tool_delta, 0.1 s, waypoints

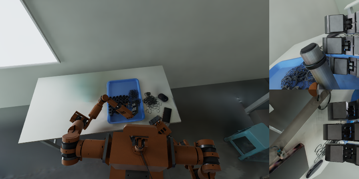R 202 1393 512, 6 85 53, -14 53 -83, 29, tips -133 -57 128, -131 -91 123, -105 -116 124, -83 -141 111. L -50 1333 710, 24 11 97, 96 -20 -21, 25, tips -135 63 126, -131 103 123, -96 118 121, -72 142 109. Camera 1399, 0 83 56, 100 0 0

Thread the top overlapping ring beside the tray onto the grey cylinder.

R500500500501500500499t500501501i501500500m499499500r499499500 L499499499501500500499t501499501i499501501m500500500
